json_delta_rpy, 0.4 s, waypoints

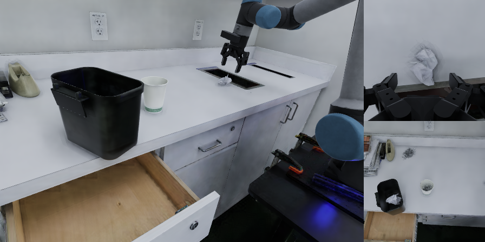R 603 -95 90, 11 1 -99, 99 -10 11, 85. Camera 30 754 329, 62 -61 -49, -66 -75 11

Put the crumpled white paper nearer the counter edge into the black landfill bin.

{"arm": {"position": {"x": 9.8, "y": -1.8, "z": -21.8}, "rotation": {"roll": -0.2, "pitch": 5.3, "yaw": -2.9}}}
